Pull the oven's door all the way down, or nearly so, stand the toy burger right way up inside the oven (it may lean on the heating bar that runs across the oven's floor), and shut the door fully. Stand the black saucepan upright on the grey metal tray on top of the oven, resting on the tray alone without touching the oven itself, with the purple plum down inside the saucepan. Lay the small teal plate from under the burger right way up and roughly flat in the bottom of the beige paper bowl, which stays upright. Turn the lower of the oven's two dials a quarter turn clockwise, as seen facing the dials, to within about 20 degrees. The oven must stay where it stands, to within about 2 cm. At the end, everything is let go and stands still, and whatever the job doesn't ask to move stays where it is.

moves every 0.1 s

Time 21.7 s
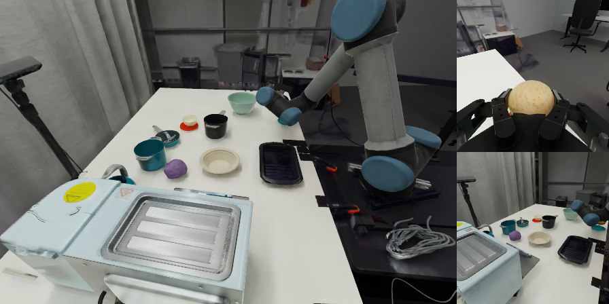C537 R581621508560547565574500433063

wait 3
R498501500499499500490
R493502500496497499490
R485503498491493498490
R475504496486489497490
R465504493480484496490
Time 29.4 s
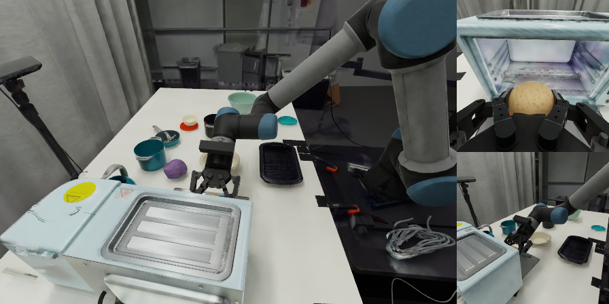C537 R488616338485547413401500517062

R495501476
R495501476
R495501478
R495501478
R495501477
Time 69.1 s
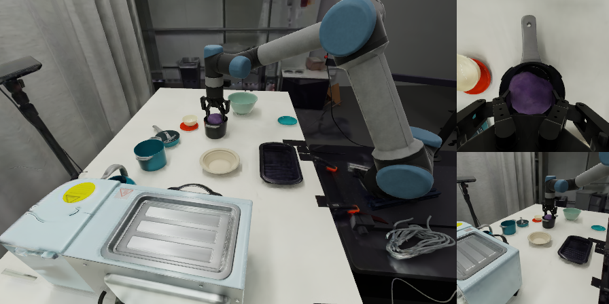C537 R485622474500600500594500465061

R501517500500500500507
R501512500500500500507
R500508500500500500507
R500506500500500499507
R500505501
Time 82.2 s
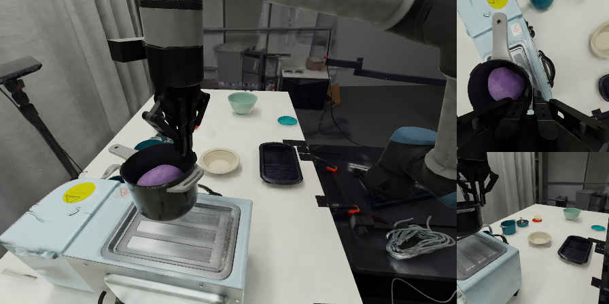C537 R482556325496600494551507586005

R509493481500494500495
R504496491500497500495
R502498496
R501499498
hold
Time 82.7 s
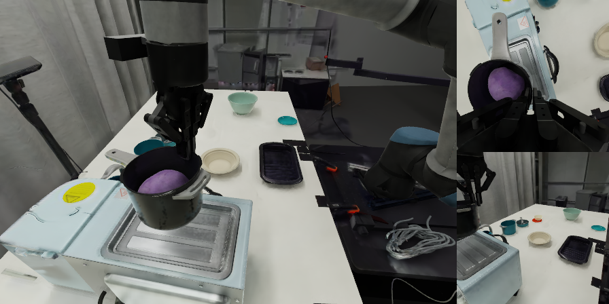C537 R484554321496600494548507587005

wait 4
R500506501
R500512501
R500518501
R500521501
R500522501
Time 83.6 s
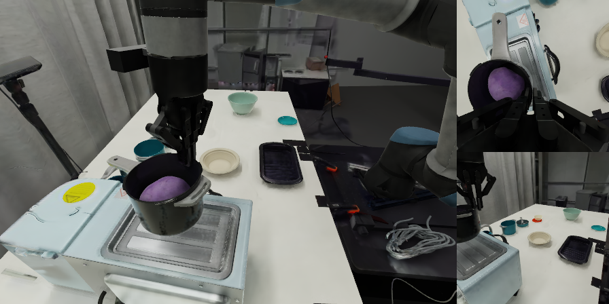C537 R483558321497600494548507588005

R500523501
R501523501
R501520501
R501520501
R501520501
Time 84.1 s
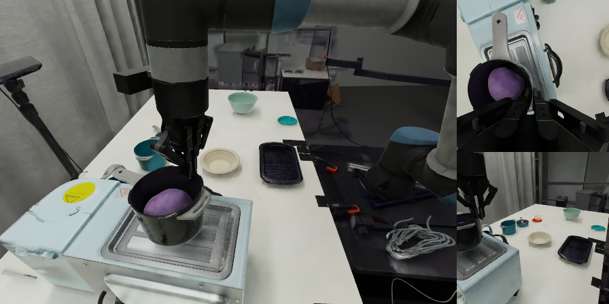C537 R483565321497600494548507588005

R501521501
R501520501
R501518501
R501516501
R501510501500500500516
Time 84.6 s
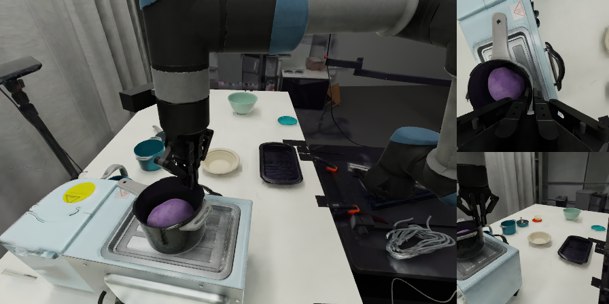C537 R483572321497600494548507588005

R501506501500500500516
R501502501500500500516
R501501501500500500516
R501500501500500500509
hold
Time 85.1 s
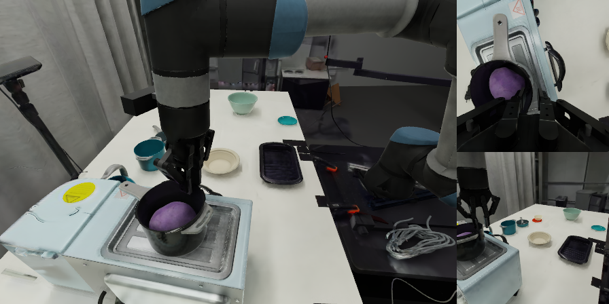C537 R484573321497600494548507588021

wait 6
R500494501
R500488501
R500482501501500500500
R500478501
R500475501502500499500
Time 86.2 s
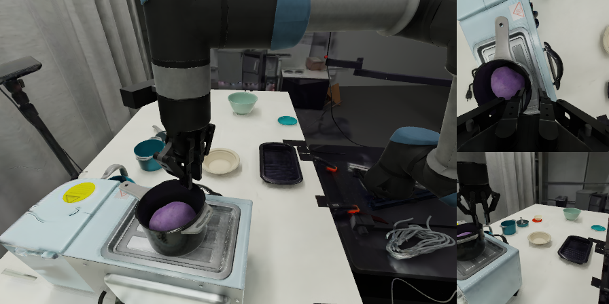C537 R484569322497600494548506588021

R500478501
R501480502505498498506
R502482504508497496506
R502487503507497497506
R502492502505498497506
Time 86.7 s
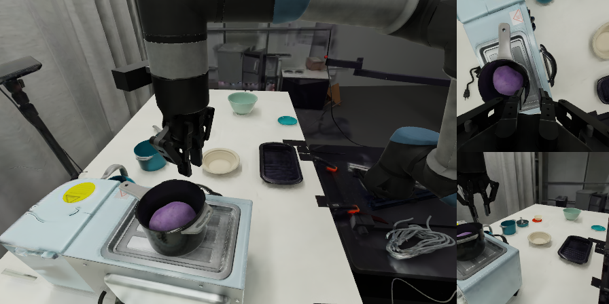C537 R484563323499600499547502588025

R501497500503498498500
hold
R500501498
R499502498
R499502498
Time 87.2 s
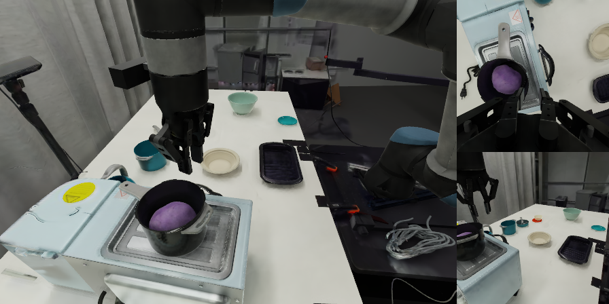C537 R484562323500600501545499589027

R499502499
hold
hold
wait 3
R498501506
R492507521501500501500
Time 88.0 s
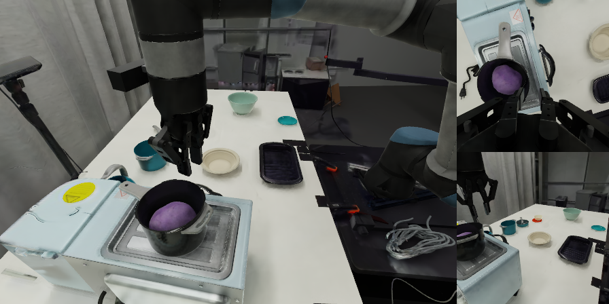C537 R484562323501600501545499589027

R484515546501500502500
R476526577502499503500
R472536611504499504500
R478530596503499503500
R480537620504498503500
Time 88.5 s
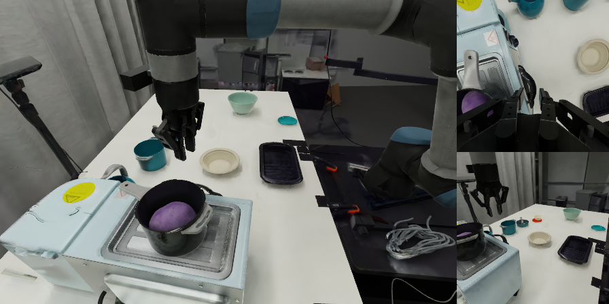C537 R477571345498600504544498590027

R488545645506498503500
R492537621505498503500
R503546648506498503500
R506534611505498502500
R520543639506498501500
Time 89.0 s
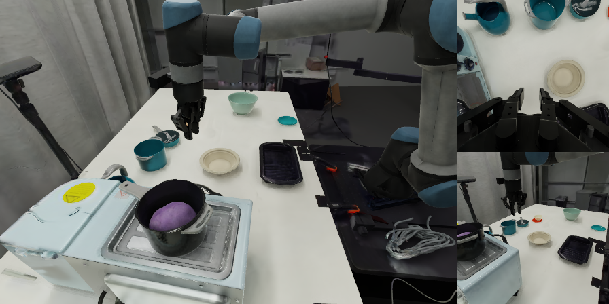C537 R474582380496600508542494591027

R519533607505499501500
R536543637507498500500
R532533605506499500500
R553544633507498499500
R545533602506499499500
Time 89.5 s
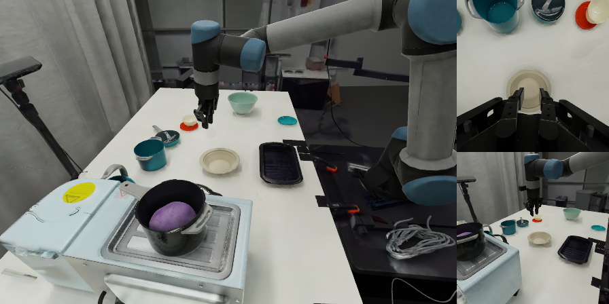C537 R482594416495599514540489591027

R569543625507499498500
R556532595506499499500
R582541613508499497500
R566531585506499498500
R591538598507499496500
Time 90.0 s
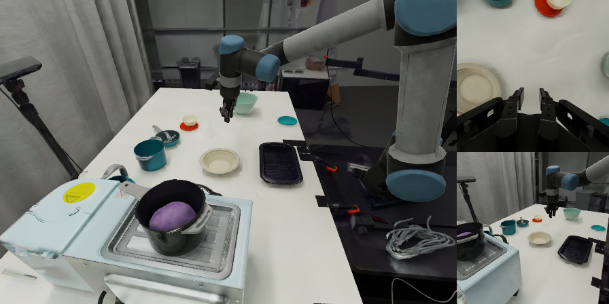C537 R502608452497598522538481590027

R572529573505499496500
R596535582506499495500
R616539583507499493500
R598531565506500494500
R611532561506500493500
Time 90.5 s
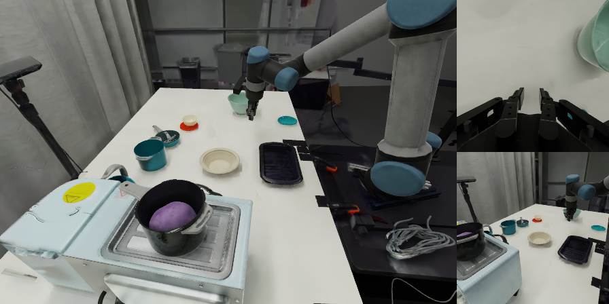C537 R530618476502596528536473589027

R615531552506500492500
R592523538504500494500
R593523531504500493500
R587520523503500493500
R579518517503500494500
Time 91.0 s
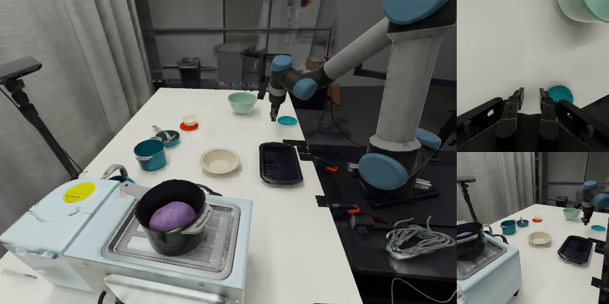C537 R559626488509594532533467588027

R564513512502500495500
R544508507502500497500
R527504504
R514501502
R507500501
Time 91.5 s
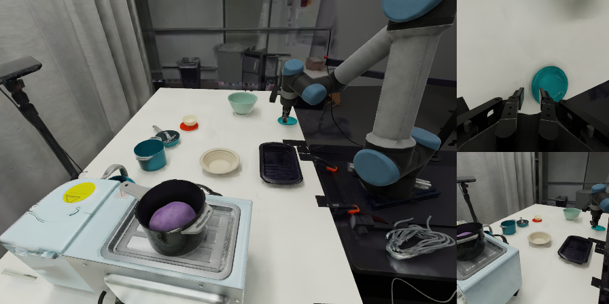C537 R572629490512593533532464588027

R504499500
R502499500
hold
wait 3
R501505503
R502510506
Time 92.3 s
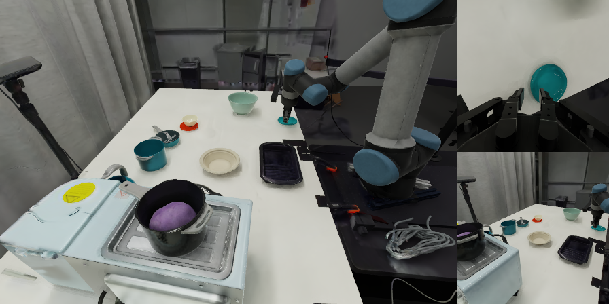C537 R573629490512593534532464588027

R504515509
R505518511
R505520511
R504516509
R504514507
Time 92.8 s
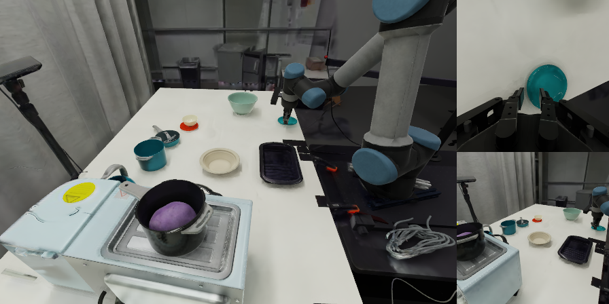C537 R574633493512593534532464587027

R503513505
R502512504
R501511503
R501510502
R501508501
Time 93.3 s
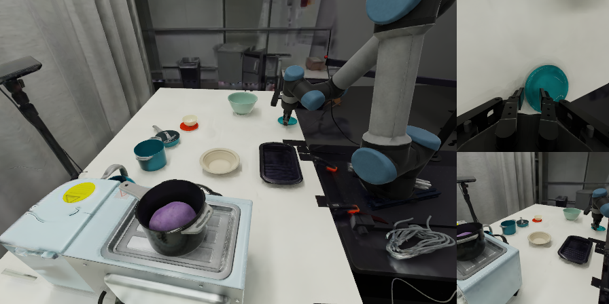C537 R574636495512593534532464587027

R500507500
R500505500
R500504499
R500503499
R500503499499500499473
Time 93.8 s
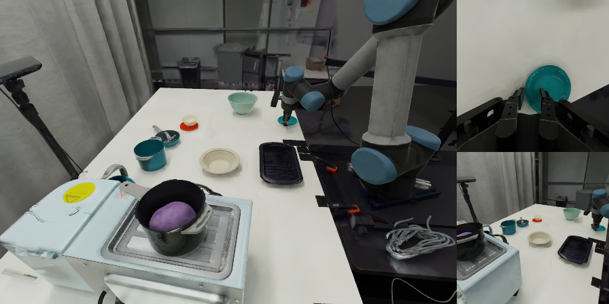C537 R574637495512593534532464587027

R500503499499500499473
R500502499499500499473
hold
R499500501500500500484
R499500500500500500487
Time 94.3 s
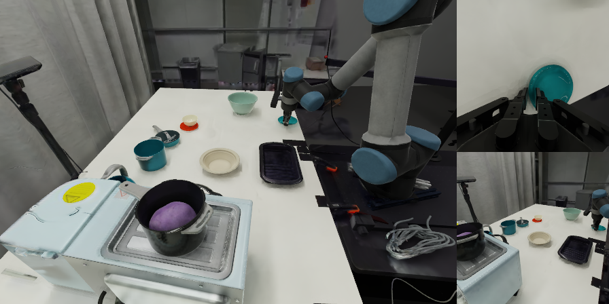C537 R575638495513593533532464588013

R499500500500500500487
R500500500500500500487
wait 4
R500496500
R500492500
R499487499
R498481499
R497477498
R496474498
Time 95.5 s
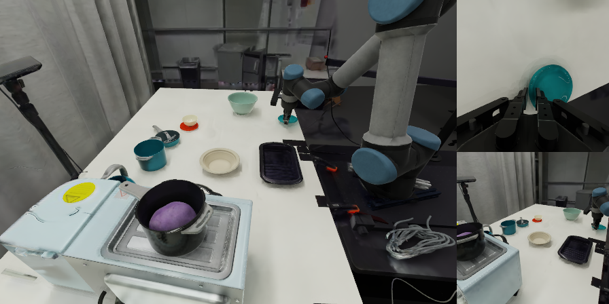C537 R574634494513594533532465588013

R496476498
R497481499
R498487500
R499491501
R499494501
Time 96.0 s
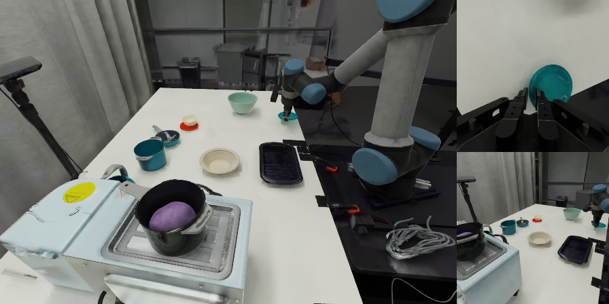C537 R574630493513594533532465588013

R499495502
R499496502
R499496502
R500497501
hold
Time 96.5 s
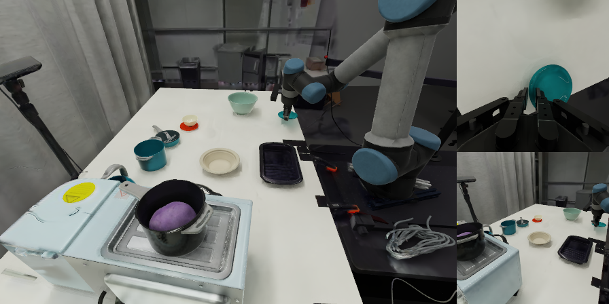C537 R573629494513593533532464588013

hold
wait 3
R493501497500498500490
R474500489499494501490
R445498475498487501490
R412495455496478501490
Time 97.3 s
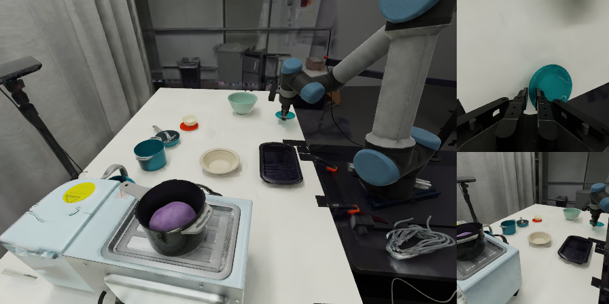C537 R568628492511594534528465589013

R382493431494470501490
R400494439495474501490
R387493416494470500490
R417495434496478500490
R403493409495472500490
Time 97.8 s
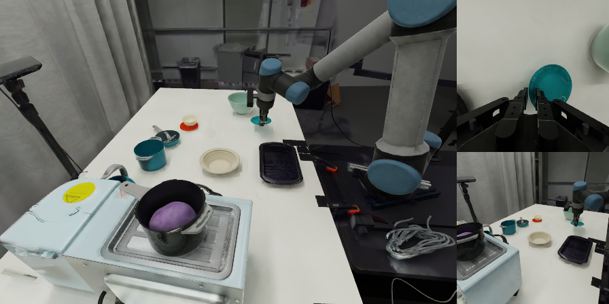C537 R537626472501595531503469595013

R428495428496479499490
R414493400495473499490
R436495421496479499490
R427493394495474499490
R426492375495471498490
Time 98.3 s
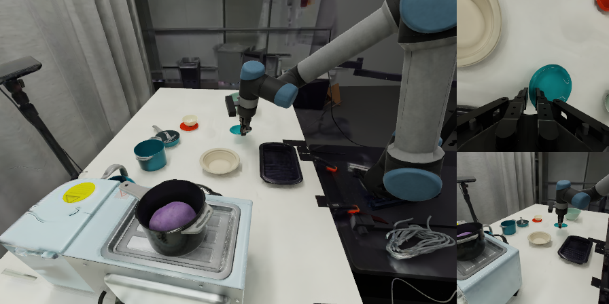C537 R514623446494596526479473594013

R442494396496476499490
R446493388496475498490
R457494396496478498490
R467495412497482498490
R478498437497487499490
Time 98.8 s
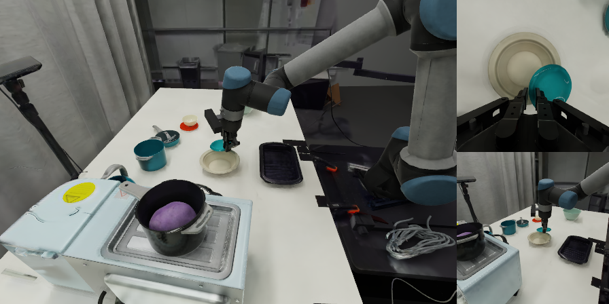C537 R498621414490597520456477587013

R487500461498492499490
R493501479499495499490
R497502489
R498502495
R499502497
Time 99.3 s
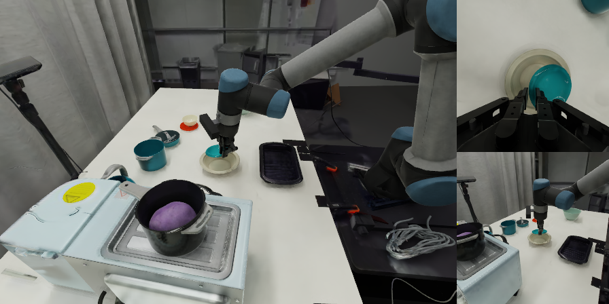C537 R495620407489598519452478585013

R499502499
hold
hold
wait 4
R503504498501501501490
R504509495502501502490
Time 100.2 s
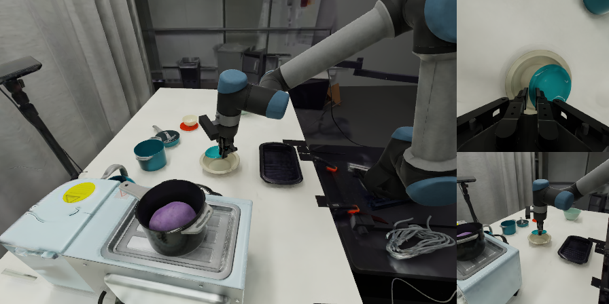C537 R495621406490598519451479585013

R505515494503501502490
R505519494
R504522495
R503523497
R502524498
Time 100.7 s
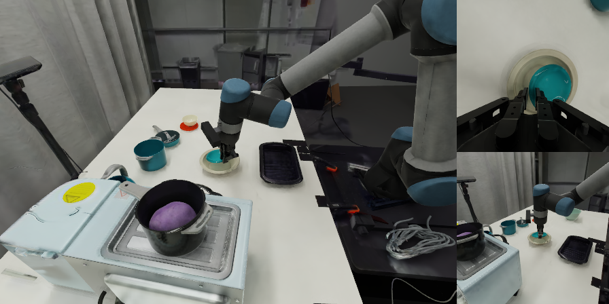C537 R496626405488597521452476584013

R502522499
R502520499
R502515499500500500514
R502510499500500500510
R501506499500500500510
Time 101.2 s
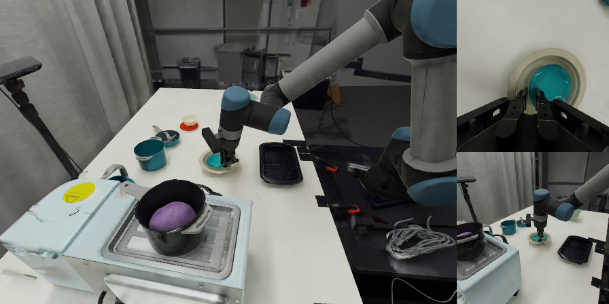C537 R496631405488597521452476584015

R501504499500500500510
R501502499500500500506
R501502499
hold
hold
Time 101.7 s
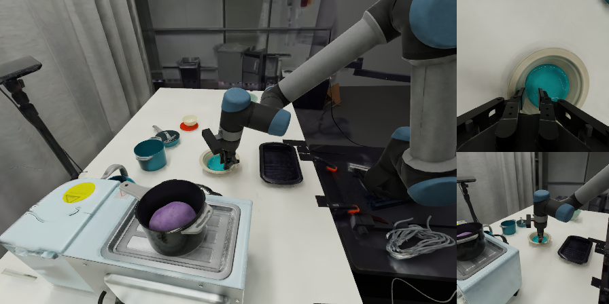C537 R496632405488597521452476584023

hold
hold
hold
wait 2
R500493501500500500508
R500487501500500500508
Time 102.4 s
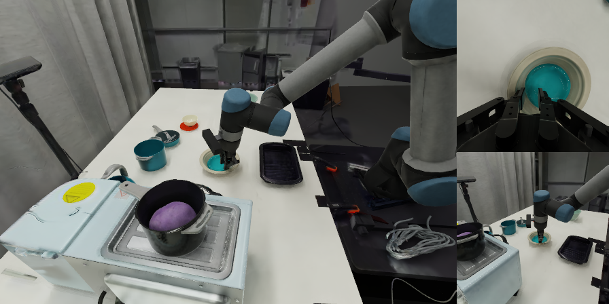C537 R497632405488597521452476584023

R499481502500500500508
R498476502500500500508
R498475503
R498474503500500500513
R498473502500500501513
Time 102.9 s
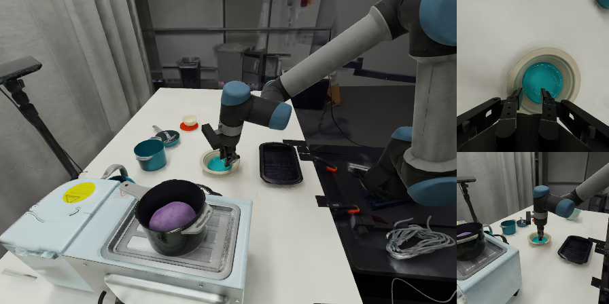C537 R497627405489597521452476584031

R498472502500500501527
R499472501500500501527
R499471501500500501532
R499471501500500501528
R499471501500500501532
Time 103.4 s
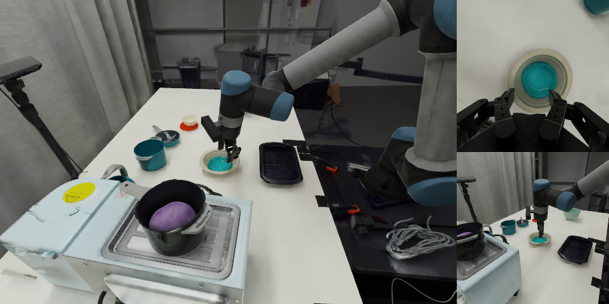C537 R497619404489597521452476584062

R499471501500500501527
R499477501501500501518
R499483501501500501513
R499488501
R498492501
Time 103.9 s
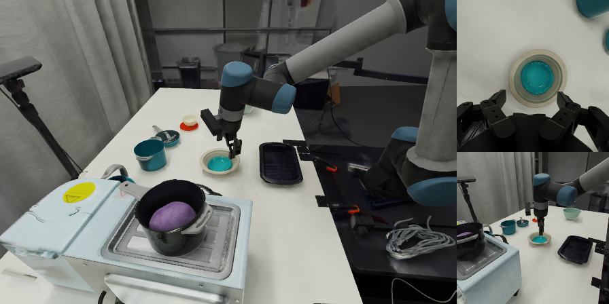C537 R497615404489597521452476584085

R498494501
R498495501
R499497500
hold
hold
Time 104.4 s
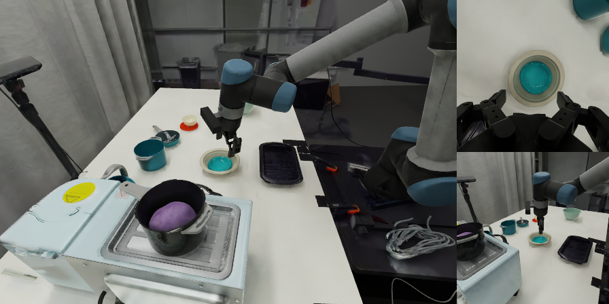C537 R497613405488597522452475584085

hold
hold
hold
hold
hold
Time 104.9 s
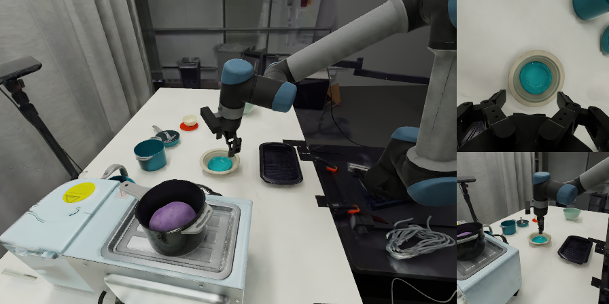C537 R496613405488597522452475584085

hold
hold
hold
hold
hold
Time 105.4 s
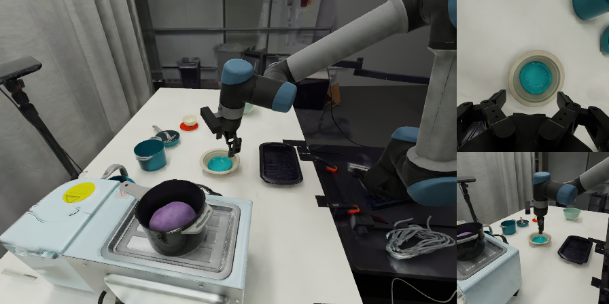C537 R496613405488597522452475584085

hold
hold
hold
hold
hold
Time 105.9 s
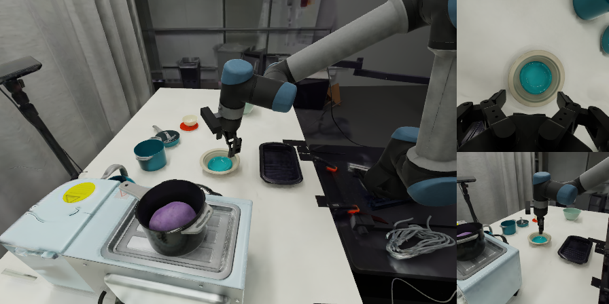C537 R497613405488597522452475584085

done
